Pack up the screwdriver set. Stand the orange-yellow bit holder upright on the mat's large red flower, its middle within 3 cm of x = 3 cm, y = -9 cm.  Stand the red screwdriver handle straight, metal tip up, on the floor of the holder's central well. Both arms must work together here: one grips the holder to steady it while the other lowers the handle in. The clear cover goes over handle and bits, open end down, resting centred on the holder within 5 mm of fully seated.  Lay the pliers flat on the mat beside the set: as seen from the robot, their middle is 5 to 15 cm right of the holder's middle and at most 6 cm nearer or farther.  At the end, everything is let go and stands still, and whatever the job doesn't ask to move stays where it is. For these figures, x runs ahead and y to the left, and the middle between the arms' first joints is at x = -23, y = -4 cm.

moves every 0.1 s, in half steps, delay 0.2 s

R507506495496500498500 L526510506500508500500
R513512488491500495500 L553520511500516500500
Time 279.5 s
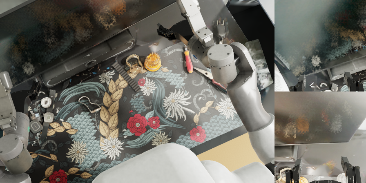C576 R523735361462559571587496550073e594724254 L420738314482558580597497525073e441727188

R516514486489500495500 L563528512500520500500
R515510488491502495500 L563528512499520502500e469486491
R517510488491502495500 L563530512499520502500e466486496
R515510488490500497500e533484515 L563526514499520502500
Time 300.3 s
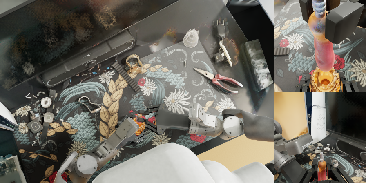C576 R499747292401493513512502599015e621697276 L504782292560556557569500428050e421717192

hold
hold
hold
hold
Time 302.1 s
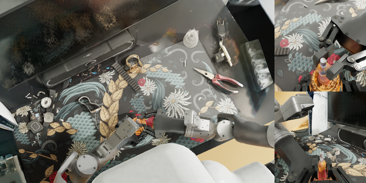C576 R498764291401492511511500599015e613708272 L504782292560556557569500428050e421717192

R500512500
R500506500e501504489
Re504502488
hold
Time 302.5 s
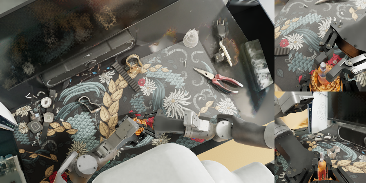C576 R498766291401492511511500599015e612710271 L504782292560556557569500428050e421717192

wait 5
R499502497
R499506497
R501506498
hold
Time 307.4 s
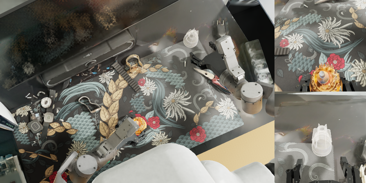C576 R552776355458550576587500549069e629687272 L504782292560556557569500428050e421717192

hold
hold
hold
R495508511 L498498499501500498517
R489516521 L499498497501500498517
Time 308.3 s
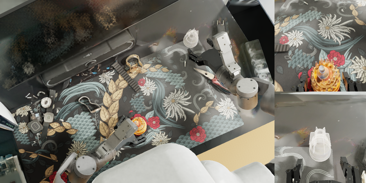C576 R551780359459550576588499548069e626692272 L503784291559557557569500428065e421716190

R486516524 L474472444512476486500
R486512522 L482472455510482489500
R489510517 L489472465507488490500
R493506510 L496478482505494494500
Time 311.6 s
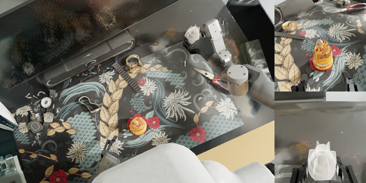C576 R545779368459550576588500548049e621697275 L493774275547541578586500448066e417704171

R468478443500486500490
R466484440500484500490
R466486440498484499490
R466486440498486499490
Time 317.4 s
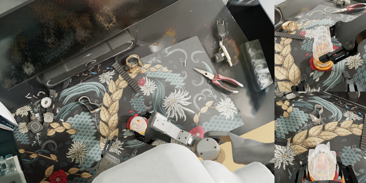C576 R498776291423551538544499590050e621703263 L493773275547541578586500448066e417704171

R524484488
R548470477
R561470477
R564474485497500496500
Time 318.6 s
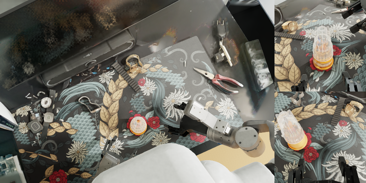C576 R525770296427558537545501589062e633677272 L493773275547541578586500448066e417704171

R562506541497500492500
R564508542497502492500
R564508542498502490500
R563506539498500490500
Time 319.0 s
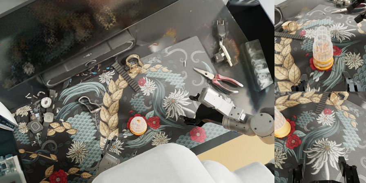C576 R539772304431564535546501589062e633665277 L493773275547541578586500448066e417704171

R564504542498500490500
R564506542496502489500
R563506543497502492500
R563504543497500492500
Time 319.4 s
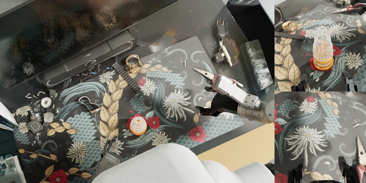C576 R552773312436569533547501588062e633657279 L493773275547541578586500448066e417704171

R561506540498502490500
R550504534499502493500
R538502526498500495500
R522500518
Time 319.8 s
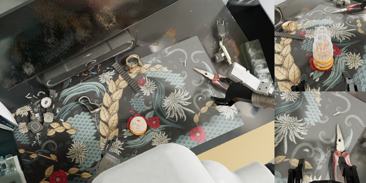C576 R564774319440574532548500588062e632652281 L493773275547541578586500448066e417704171

R520502514
R520502513499502497500
R521502515
R517502511499500497500
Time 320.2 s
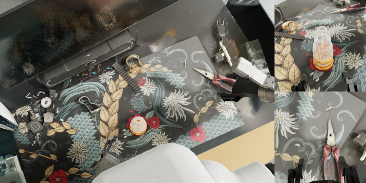C576 R569775322442575531548500588062e631651281 L493773275547541578586500448066e417704171

R515500510
R514500512499500497500
R514500512
R514500512499500497500
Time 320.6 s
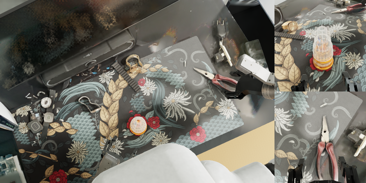C576 R572775324443576531548500588062e631651281 L493773275547541578586500448066e417704171

R510500507
R506500505
hold
hold
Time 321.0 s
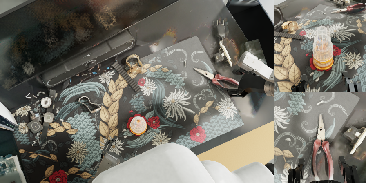C576 R574775325443577530548500588062e631651281 L493773275547541578586500448066e417704171

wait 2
R488518510501502498493
R477532515501502498493
R472532515501500503495
R485516512
R488514510
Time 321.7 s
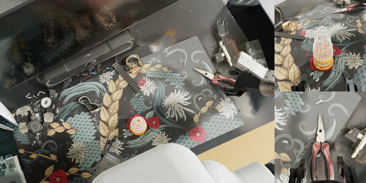C576 R571780327444577531548500588057e632656280 L493773275547541578586500448066e417704171

R487518507
R486516506
R489512508
R490512506
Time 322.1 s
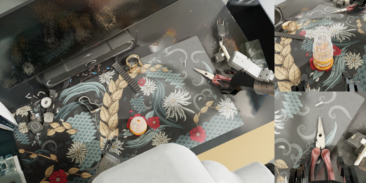C576 R569783329444577531548500588056e633662278 L493773275547541578586500448066e417704171

R491512504
R491510504
R490510506
R494508504
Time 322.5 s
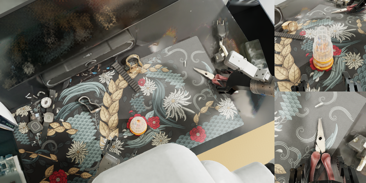C576 R567785330444577531548500588056e633666277 L493773275547541578586500448066e417704171

R497502501
hold
hold
hold
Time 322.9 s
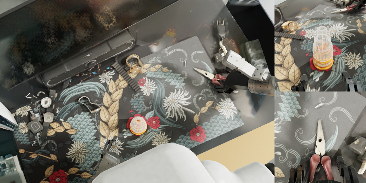C576 R566787331444577531548500588056e633668277 L493773275547541578586500448066e417704171

R500500500500502500460
R500500500500502500460
R500502500501500498460
R501502498501500498462
R501502498500500500462
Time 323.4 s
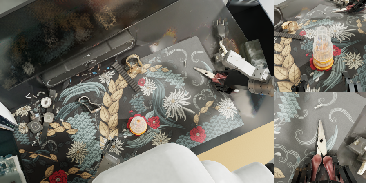C576 R566786331444577531548500587038e633668277 L493773275547541578586500448066e417704171

R501502498500500500462
R494476495500502500490
R487452491500504500490
R465458480502506501490
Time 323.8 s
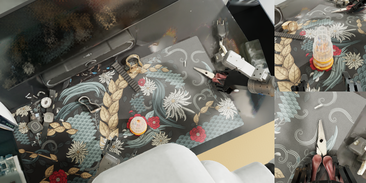C576 R566786331444577532549499587038e633667277 L493773275547541578586500448066e417704171

R450476470503510504490
R440490458500512504490
R441496461501514503490
R437498461500514504490
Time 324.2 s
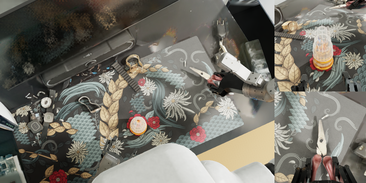C576 R560779327446576537555498584038e633662278 L493773275547541578586500448066e417704171

R437498461500512504490
R437496461502512505490
R437496461502514505490
R439498462502514505490
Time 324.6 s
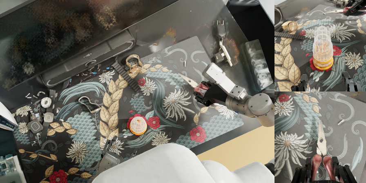C576 R550780320450575542562498578038e633667277 L493773275547541578586500448066e417704171

R438496464502512505490
R438496464500512504490
R438496464502514505490
R459494479502508505490
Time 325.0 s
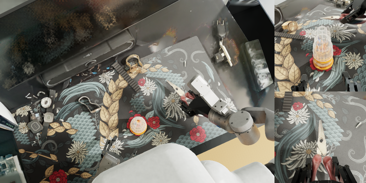C576 R537780312453574549571498570038e632680272 L493773275547541578586500448066e417704171

R465500480500506504490
R466504483502508501490
R462506478501508503490e479552467
R477500493e487530478
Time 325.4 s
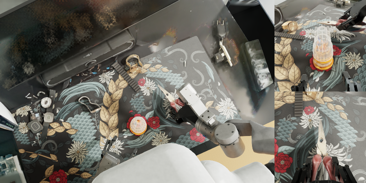C576 R529780307455572553576499565038e629690267 L493773275547541578586500448066e417704171

R490510497
R495516502502502501490
R494516499
R493512501
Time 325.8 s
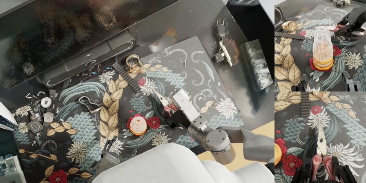C576 R525782305456572554577499563038e626697263 L493773275547541578586500448066e417704171

R492510503502502501490
R492510503
R493510501
R495506502
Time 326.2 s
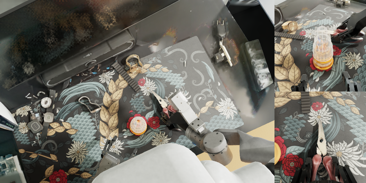C576 R524785304457572554578499563038e624699262 L493773275547541578586500448066e417704171

R495502502
hold
hold
hold
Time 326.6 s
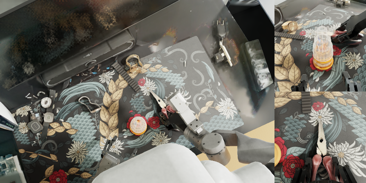C576 R523786304457571555578499562038e624701261 L493773275547541578586500448066e417704171

R500500500500502500522
R500500500500502500522
R501500498500500500519
R503498499500500500505
R509486491
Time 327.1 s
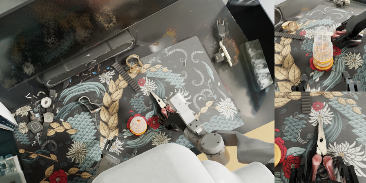C576 R523787304457571555579499562055e623701261 L493773275547541578586500448066e417704171

R513474484
R518464478
R520456474
R520448474
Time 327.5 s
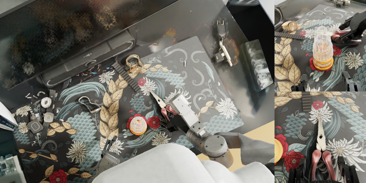C576 R525784302457572555578499562059e625699261 L493773275547541578586500448066e417704171

R519444476
R510466485
R503488495
hold
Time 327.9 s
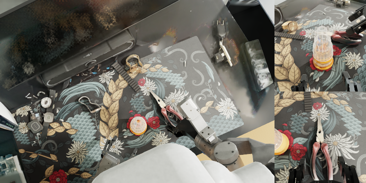C576 R529774297457571555578499562059e630690263 L493773275547541578586500448066e417704171

hold
hold
hold
hold
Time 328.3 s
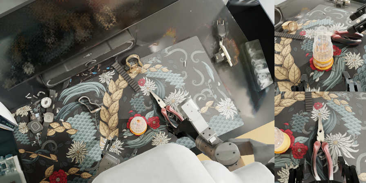C576 R529773296457572555578499562059e630689263 L493773275547541578586500448066e417704171

hold
hold
hold
hold
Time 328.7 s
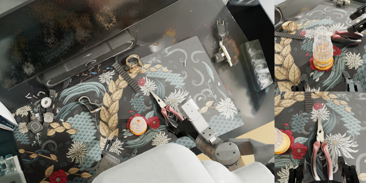C576 R529773297457571555578499562059e630689263 L493773275547541578586500448066e417704171

hold
hold
hold
hold
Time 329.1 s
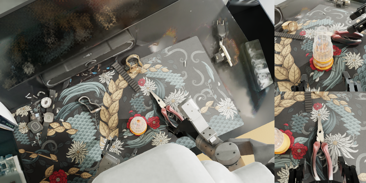C576 R529773297457571555578499562059e630689263 L493773275547541578586500448066e417704171

hold
hold
hold
hold
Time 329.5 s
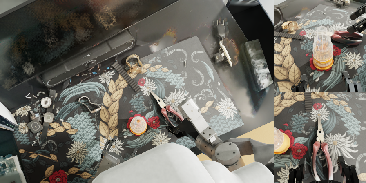C576 R529773297457571555579499562059e630689263 L493773275547541578586500448066e417704171

done
